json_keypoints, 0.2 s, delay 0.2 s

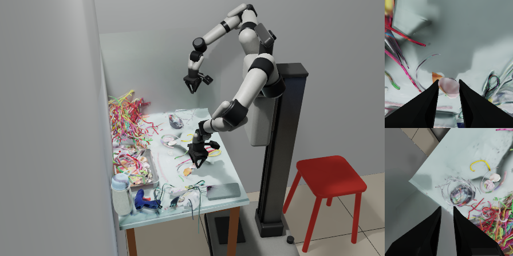R 266 -314 215, 0 0 -100, 61 79 0, 21. L 291 95 46, 7 3 -100, -35 94 1, 34. Camera 453 1585 1280, -8 -82 -56, -100 9 0
{"right": {"points": [266.3, -314.2, 335.5, 254.0, -330.6, 215.5, 278.9, -298.4, 215.5]}, "left": {"points": [282.4, 91.4, 165.3, 281.5, 120.6, 45.8, 300.3, 69.8, 45.5]}}

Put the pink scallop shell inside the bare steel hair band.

{"right": {"points": [266.3, -314.2, 335.5, 253.8, -330.9, 215.5, 279.1, -298.0, 215.5]}, "left": {"points": [281.2, 91.2, 161.1, 281.8, 118.2, 41.6, 299.2, 71.3, 41.5]}}
